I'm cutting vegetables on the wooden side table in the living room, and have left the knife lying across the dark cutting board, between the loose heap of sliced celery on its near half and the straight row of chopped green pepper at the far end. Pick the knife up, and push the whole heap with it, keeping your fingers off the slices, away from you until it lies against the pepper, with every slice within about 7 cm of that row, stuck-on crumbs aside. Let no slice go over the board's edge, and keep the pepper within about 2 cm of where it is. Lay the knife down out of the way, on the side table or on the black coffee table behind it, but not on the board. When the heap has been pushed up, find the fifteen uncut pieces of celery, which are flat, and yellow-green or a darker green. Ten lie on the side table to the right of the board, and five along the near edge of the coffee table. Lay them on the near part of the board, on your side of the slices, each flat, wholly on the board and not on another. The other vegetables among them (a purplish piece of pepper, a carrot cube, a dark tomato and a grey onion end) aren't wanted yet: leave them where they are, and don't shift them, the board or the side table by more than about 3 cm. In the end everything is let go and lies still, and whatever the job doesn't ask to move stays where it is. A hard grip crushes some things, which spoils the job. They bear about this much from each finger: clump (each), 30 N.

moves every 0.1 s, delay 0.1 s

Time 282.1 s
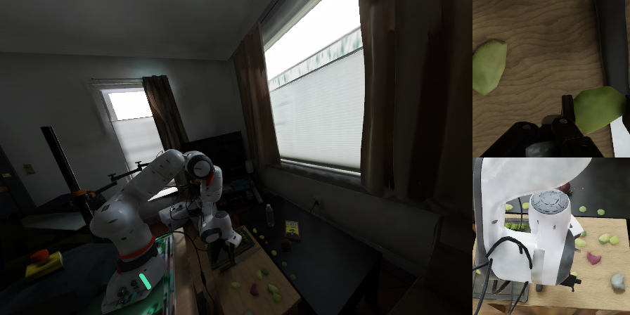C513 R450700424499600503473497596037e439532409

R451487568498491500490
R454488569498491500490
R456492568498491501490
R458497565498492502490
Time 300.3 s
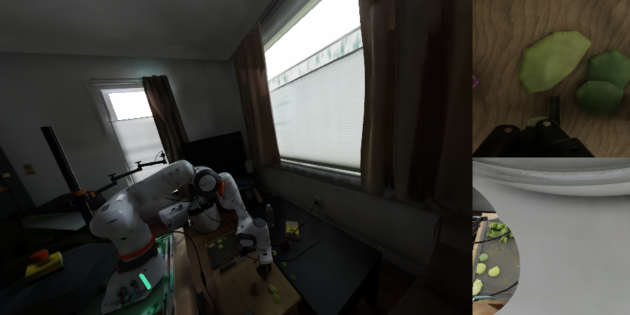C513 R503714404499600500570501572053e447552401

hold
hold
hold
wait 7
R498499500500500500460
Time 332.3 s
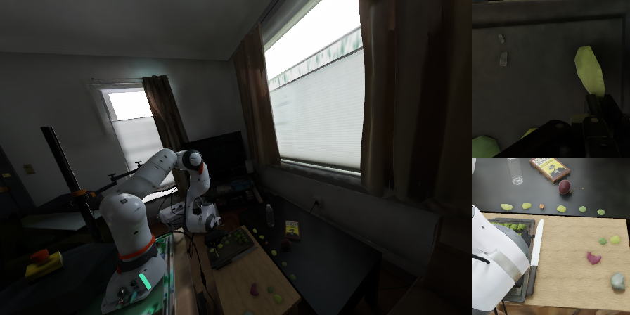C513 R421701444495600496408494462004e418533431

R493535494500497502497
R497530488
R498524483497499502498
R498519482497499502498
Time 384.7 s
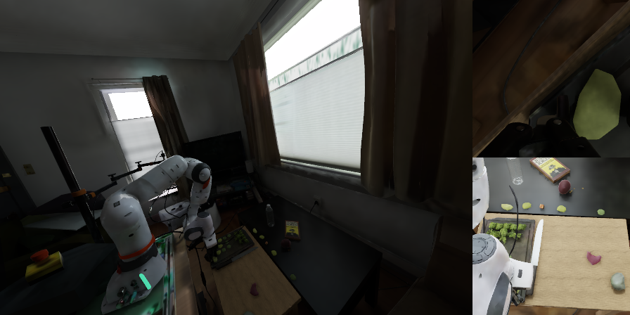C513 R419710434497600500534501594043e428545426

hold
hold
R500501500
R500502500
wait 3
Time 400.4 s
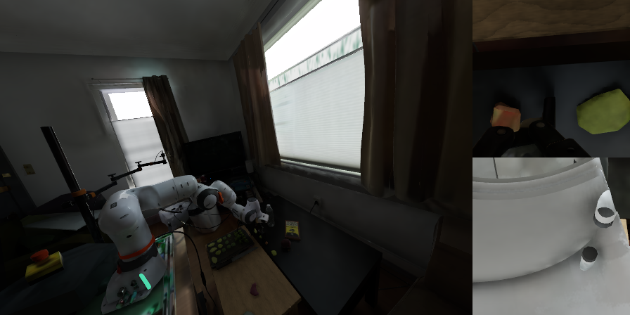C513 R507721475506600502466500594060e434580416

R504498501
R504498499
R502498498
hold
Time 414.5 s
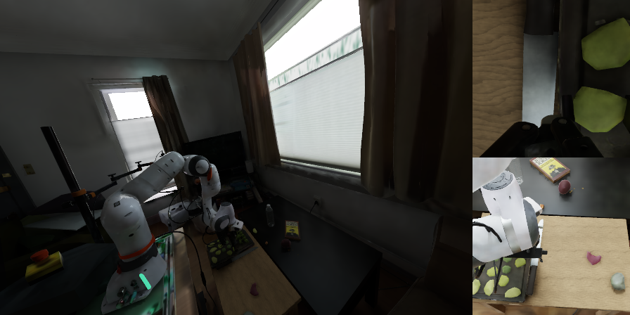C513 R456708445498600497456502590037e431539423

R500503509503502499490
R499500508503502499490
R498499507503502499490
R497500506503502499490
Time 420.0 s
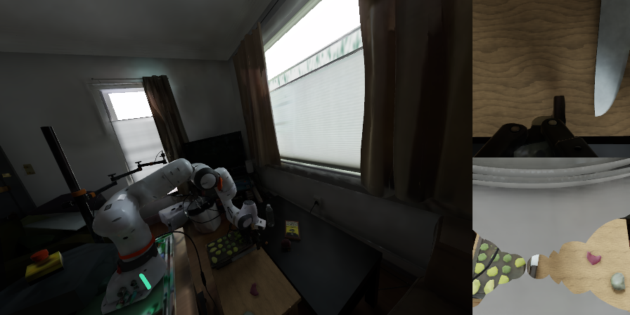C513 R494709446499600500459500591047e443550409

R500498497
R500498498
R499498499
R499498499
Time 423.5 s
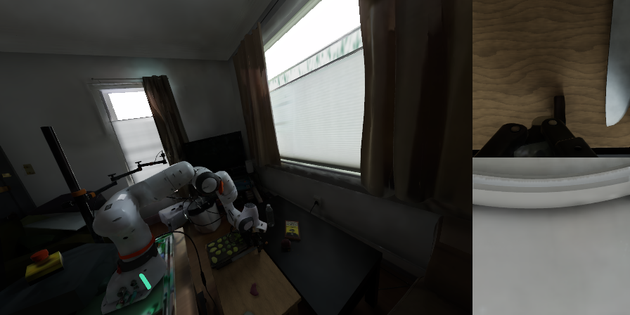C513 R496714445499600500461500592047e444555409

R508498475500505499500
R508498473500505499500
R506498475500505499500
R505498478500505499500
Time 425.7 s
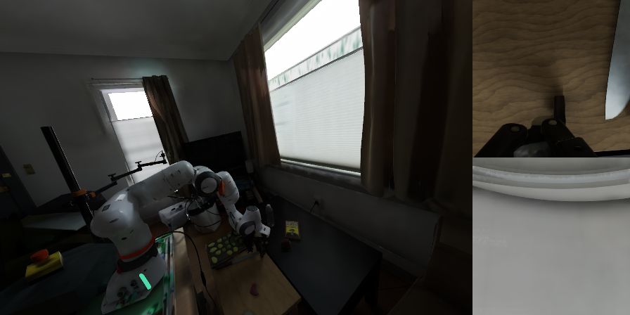C513 R498713435500600500467500594047e446553405

hold
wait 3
R501488500
R501476500
R500454507500500500529
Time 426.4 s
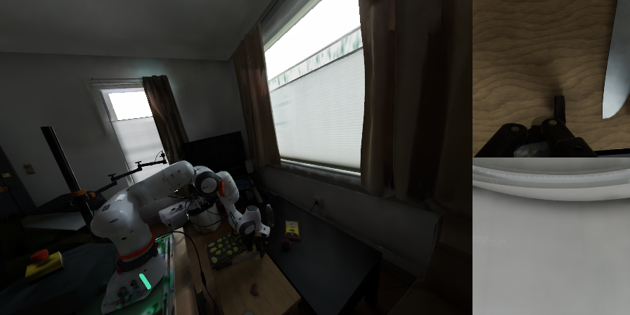C513 R499712436500600500467500594047e445551405

R497436512500500500529
R493445535500499498525
R488461555500498497516
R484482571500497497506
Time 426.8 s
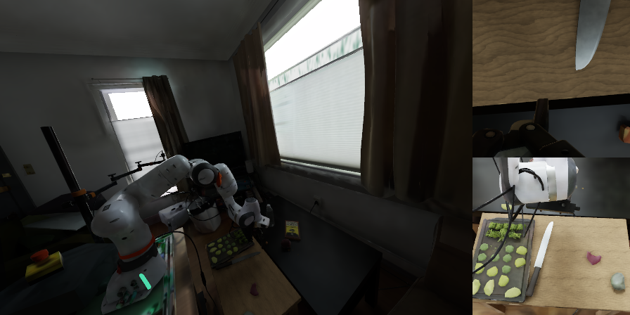C513 R502699444504600502466499594073e443543407

R484499578500496497500
R491507580500497496500
R500512580500497494500
R505518578500497494500
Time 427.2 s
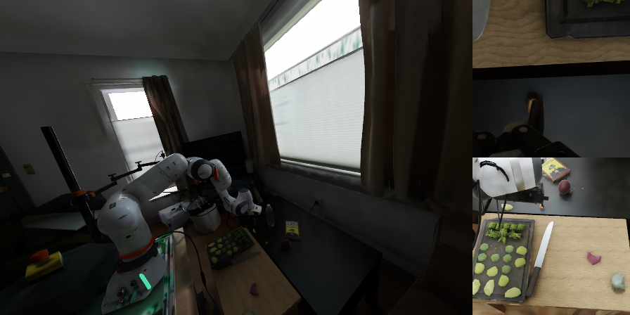C513 R496694469508600505462498593076e436543417

R507523578500497494500
R508537559500498495500
R509550542500499497500
R510556521
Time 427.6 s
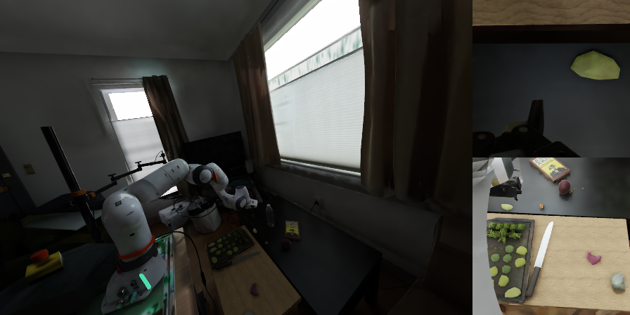C513 R495699492514599507459499591076e429556426

R511555508
R511545503
R510534503
R508521504
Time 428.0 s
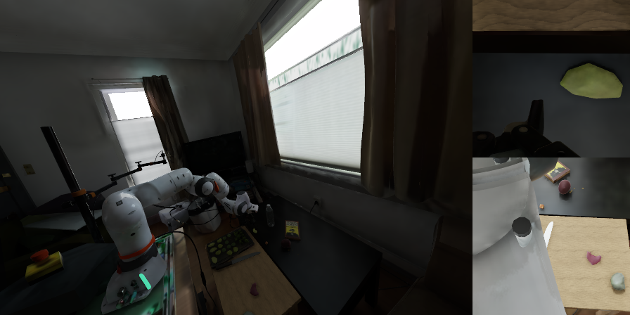C513 R496713493515599507458500591076e428571426

R506512504
R505507503
R504505501
R502505500
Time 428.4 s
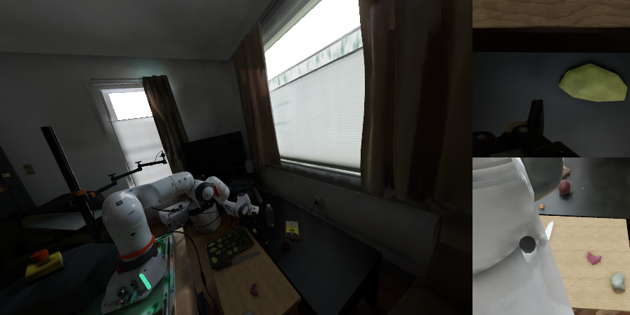C513 R498714495516599507458500591076e427576425

R501505498
R501505499
R501504499
R501502500
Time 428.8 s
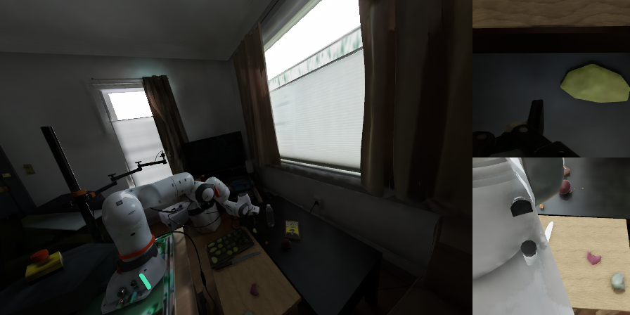C513 R498716494514599506460500592076e427578425

hold
hold
hold
hold
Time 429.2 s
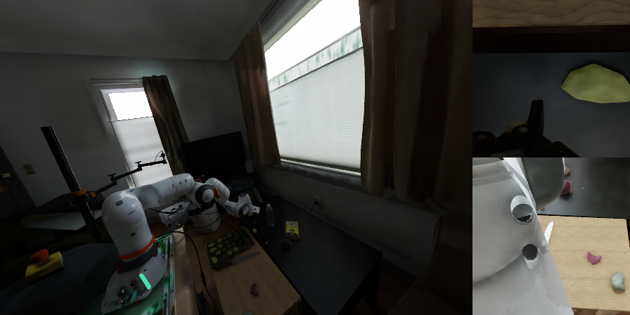C513 R498716494514599507460500591076e427579424

hold
hold
R499505500
R499512501
R499515501
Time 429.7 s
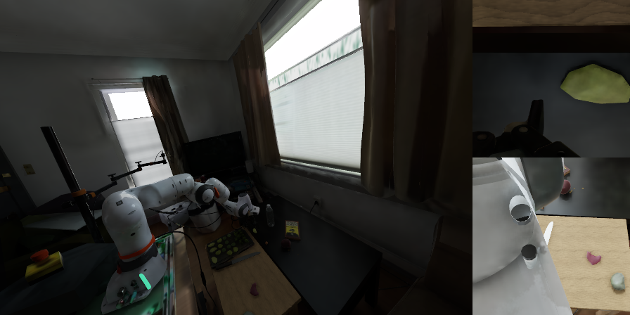C513 R498716494514599506459500591076e426580424

R500516502
R501512502
R502508502
R503504502
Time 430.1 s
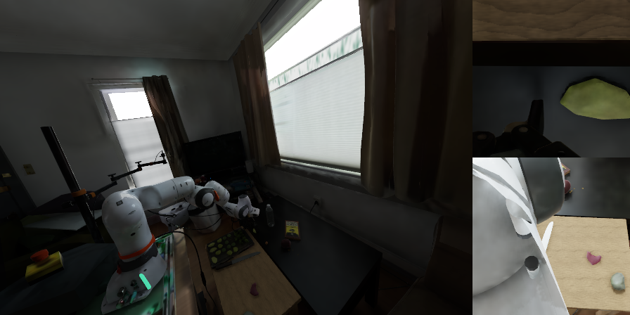C513 R497720494514599506459500591076e425584423

R503501502
R502500502
R502500501
hold
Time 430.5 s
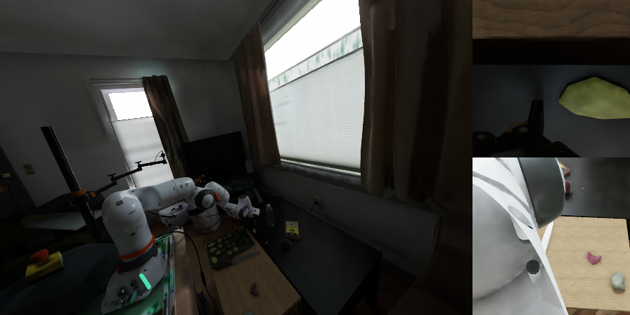C513 R498720495514599506459500591076e425585423

hold
hold
hold
hold
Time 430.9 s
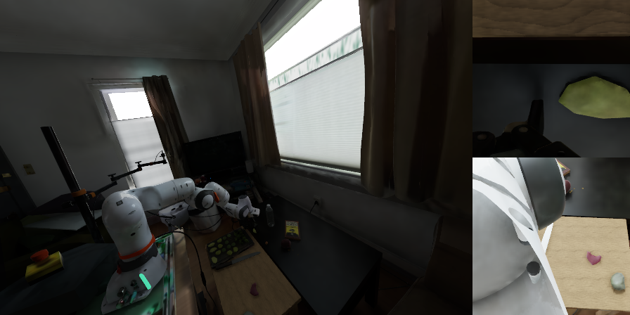C513 R498721495514599506459500591076e425586423

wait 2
R500501500
R500503500
R500503500
R500502500
hold
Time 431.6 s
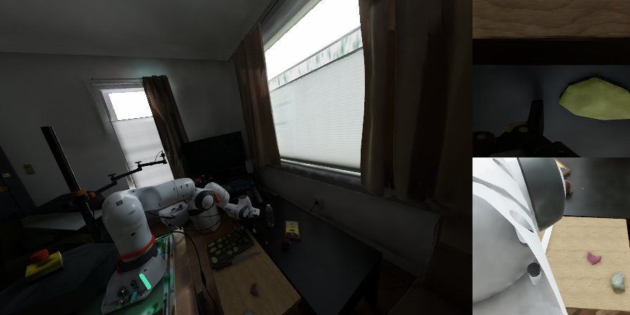C513 R498721495514599506459500591076e425586422

hold
hold
hold
R500500500500500499460
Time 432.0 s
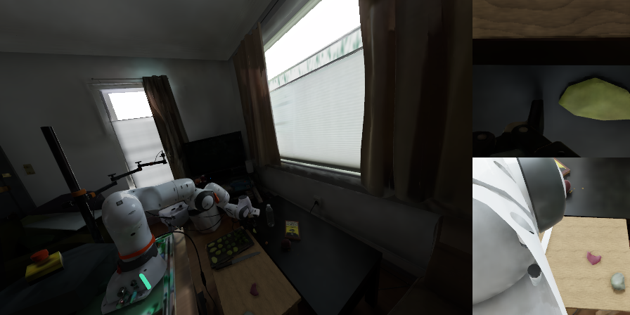C513 R498721495514599506459500591076e425587422

R500499500500500499460
R500499500500500499460
R500499500500500499460
R498497498500500500460
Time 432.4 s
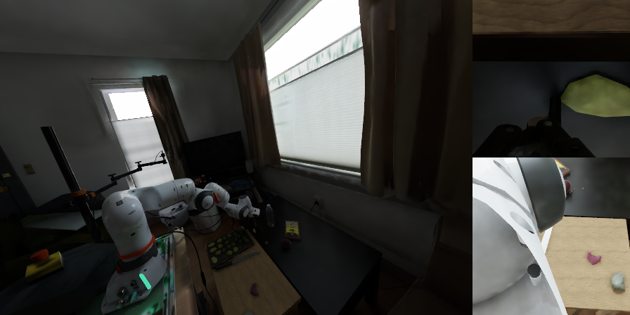C513 R498721495515599507459500591050e425587422

R498498498500500500460
R498484498500500500460
R498470498500500500460
R498442498
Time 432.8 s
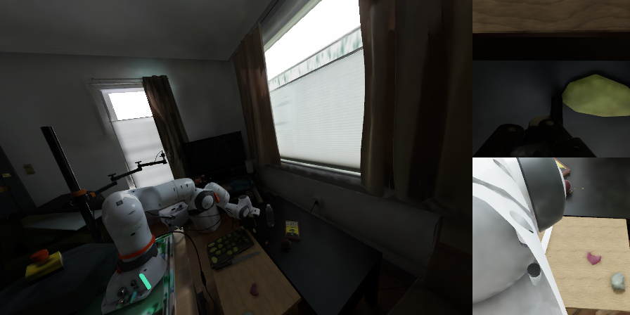C513 R498719496515599507459500591050e425582423

R497419497
R491413476499507501490
R484415453498514502490
R475440421498524503490
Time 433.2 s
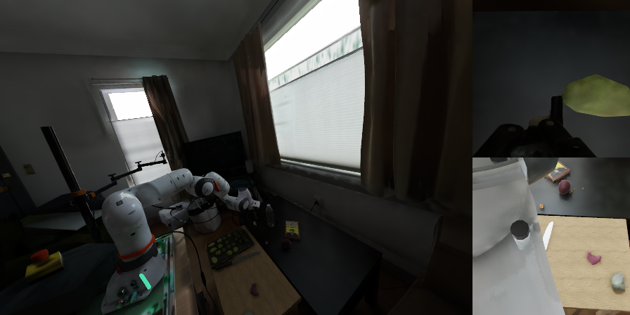C513 R504698498517598509463498593050e428564426

R464468393496531504490
R454490376496535505490
R451497374497537504490
R440491392499539502490
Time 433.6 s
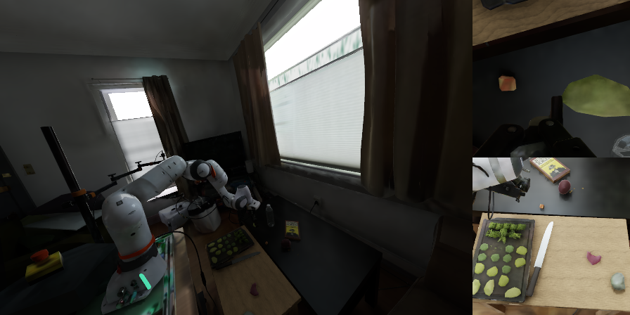C513 R500693474516599502490500599050e428545426

R428484410500540501490
R411479432501539501490
R400478446501538501490
R394478457501537500490
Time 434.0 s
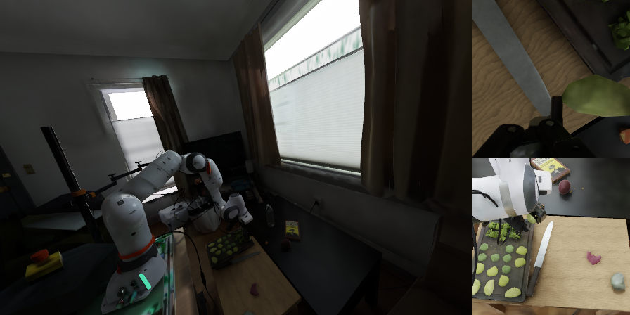C513 R479695447512599495534501594050e424534427

R392478463501537500490
R393480466501537500490
R397482467501537500490
R421499472501529499490
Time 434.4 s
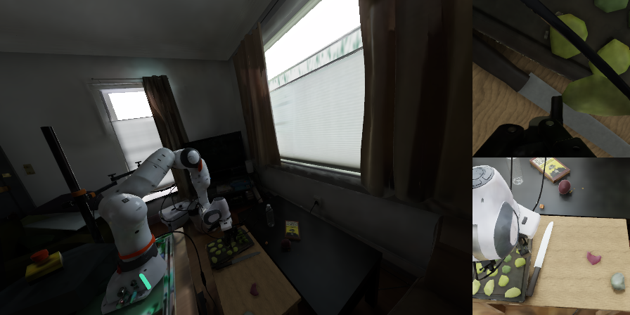C513 R448695440508599491567502575050e414530433

R444515477501521499490
R471527484501512498490
R489535488501507498490
R498532493501504498490
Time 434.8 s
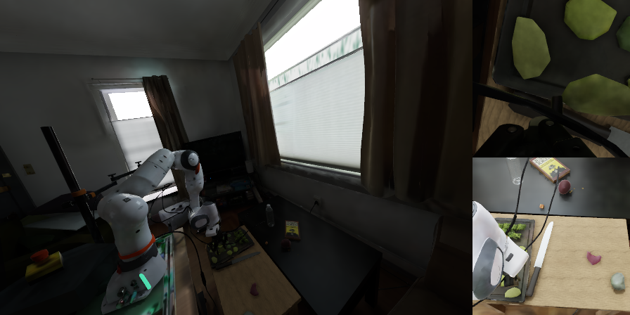C513 R433701435506599489577503563050e412533435

R501527498502503498490
R501515502503502498490
R500506503503501498490
R499499503503501499490
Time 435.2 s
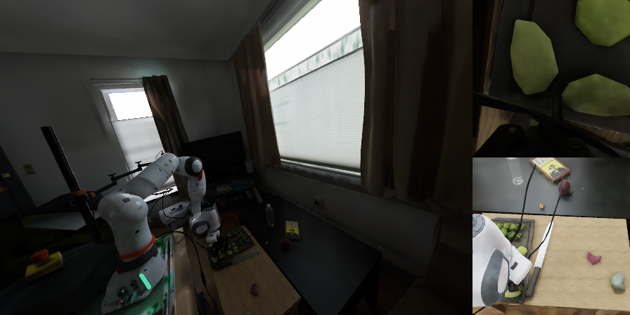C513 R434709434506599488578502562050e413541437

R498495502
R498494502
R497494501
R497494499
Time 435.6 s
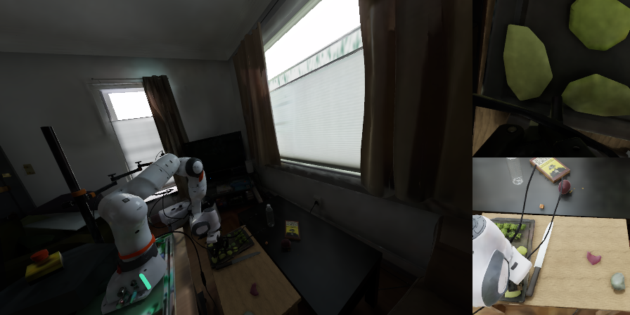C513 R435709435507599490579501561050e414542436

R497495497
R497495497
R498496498
R498496500
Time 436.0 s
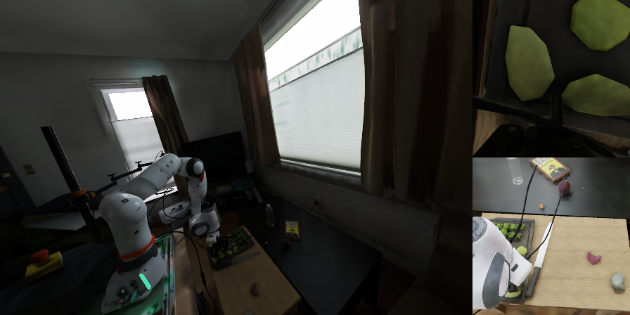C513 R434709434507599491579500562050e416542435

R499496501
R500497501500500500460
R500498501500500500464
R500500500499500500471
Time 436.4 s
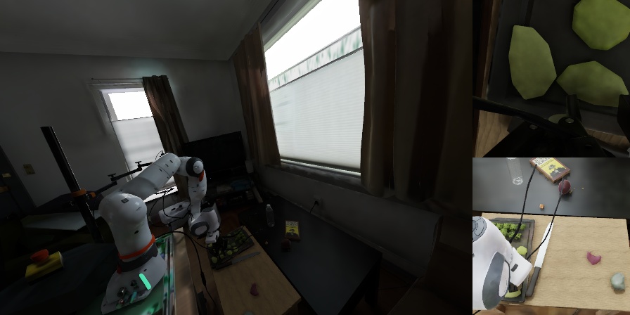C513 R434708435507599491579500562023e416541435

R500500500500500500478
R500500500500500500488
hold
hold
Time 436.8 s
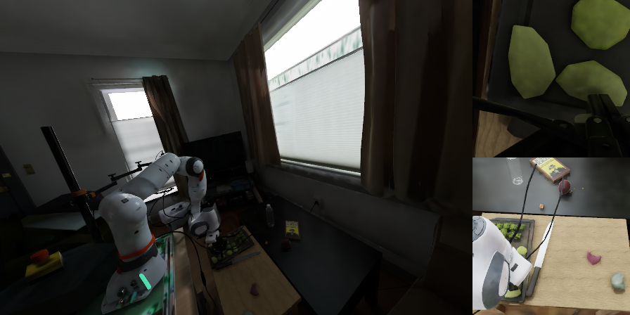C513 R434708435507599491579500562000e415541435

hold
R501488500500498500534
R502476499500496500534
R507476495501481501531
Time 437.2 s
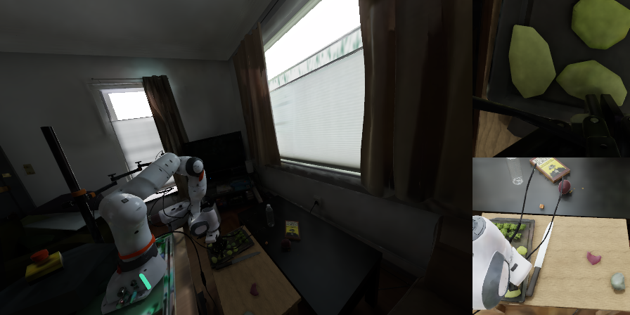C513 R434707435507599491579500562008e416540435

R512479491502467503521
R517487485502456504512
R521494480502451504500
R522497479502448504500
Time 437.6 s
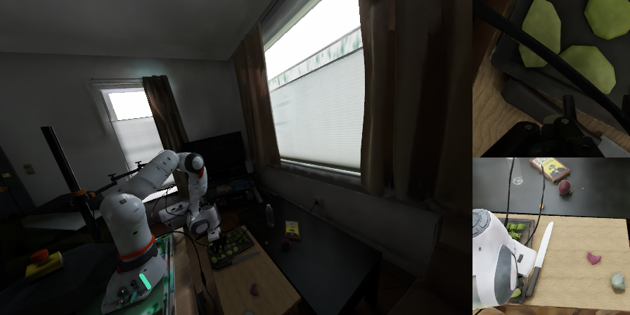C513 R436701434506600496556500583035e420534430

R522499481501447504500
R520500483500447504500
R520500485500449504500
R516508489499460503500
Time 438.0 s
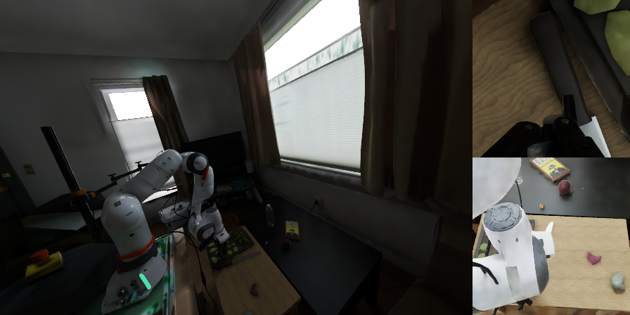C513 R441701428502600501500499600035e430534422

R513517492499470502500
R510522496498481501500
R507526498498489501500
R506524499498493501500
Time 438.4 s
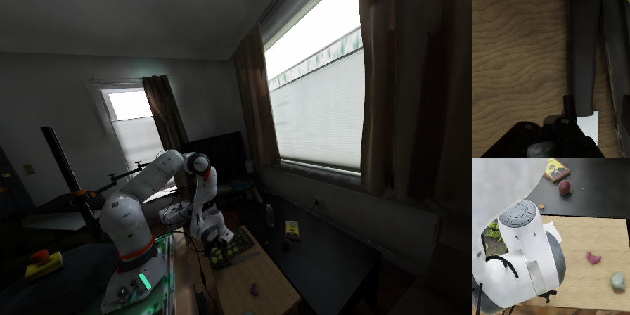C513 R443702426500600502479498598035e433535418

R507520499498495500500
R507515499498496500500
R507512499498497500500
R507510499498497500500
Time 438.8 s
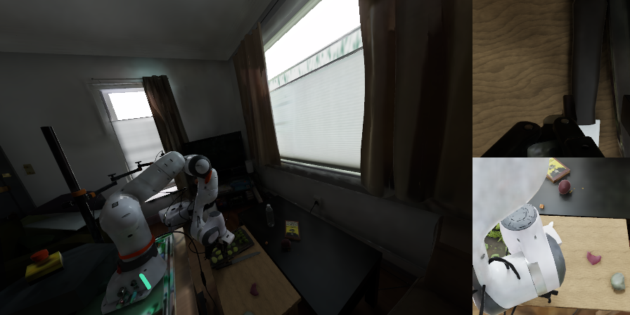C513 R443705426500600502477498597035e434538419

R507510499498497500500
R506509499
R505507498
R503505498
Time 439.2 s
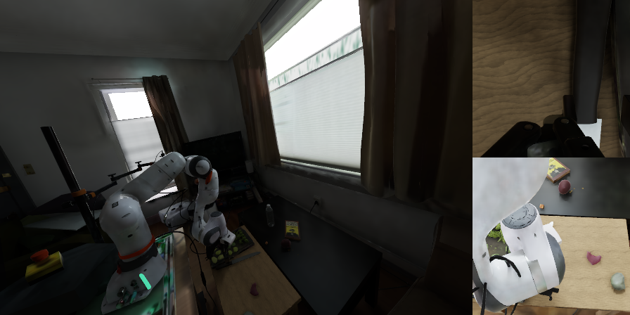C513 R444707426499600500474499597035e434539419

R501502499
hold
hold
R499498500
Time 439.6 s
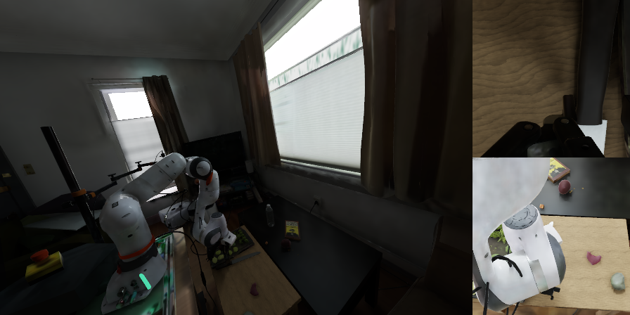C513 R445708426499600500474500597035e434540419

R499498500
R499498500
R499498500
R499498500
R500498500
R500498499
R500498499
R500498499
R501500497
R503503495
R502506495
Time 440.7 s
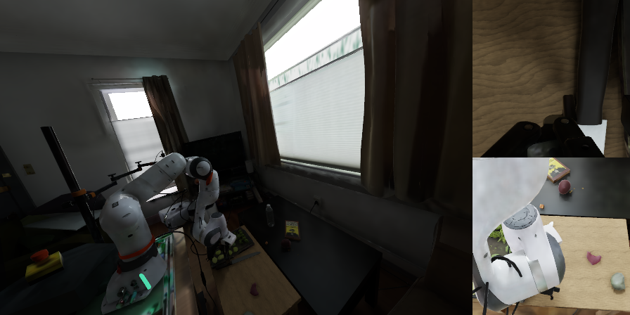C513 R445708425500600500474500597035e434540419

R502510496
R500514497
R500517498
R501516500
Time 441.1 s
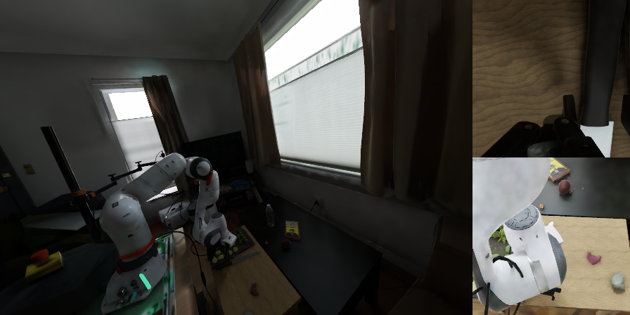C513 R445709424499600499475501597035e434541419

R503514501
R503511502
R503509502
R503508501
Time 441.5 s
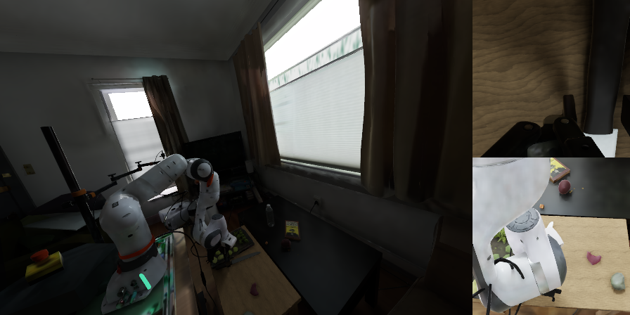C513 R445711424499600499474501597035e434543420

R503507501
R502507501
R502505501
R501503500
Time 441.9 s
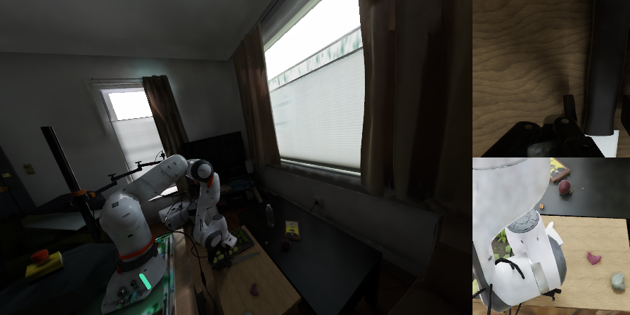C513 R445712424499600499474501597035e435544420

hold
hold
R500499502
R500498502
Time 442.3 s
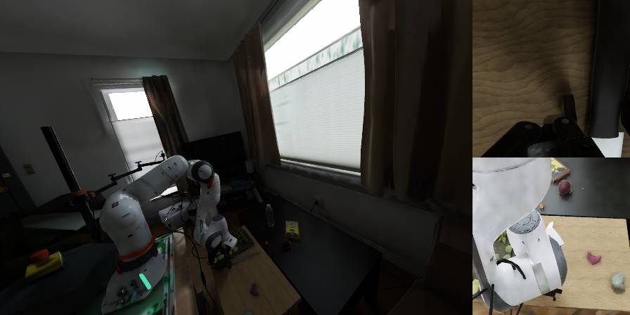C513 R446713424500600499474501597035e435545419

R499498502
R498498501
R498499501
R498499501
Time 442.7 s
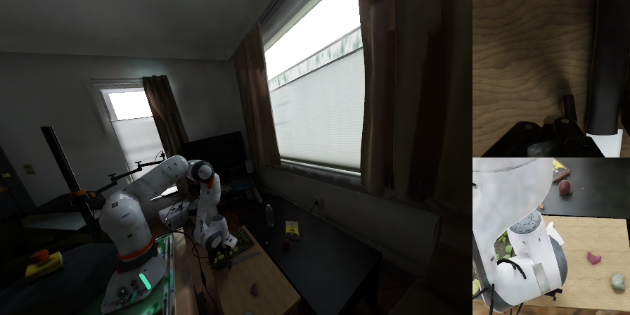C513 R446713424500600500474500597035e435545419

R498499501
R498499501
R498499501500499500466
R498498501500499500466
R498498500500500500469
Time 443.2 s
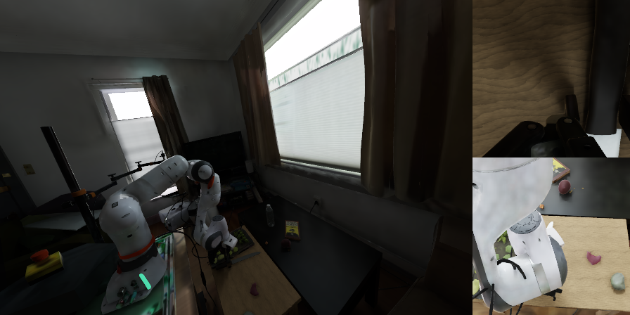C513 R446713425500600500474500597023e435545419

R500499497500500500477
R501498496499500500477
R501498497499500500477
R503497495
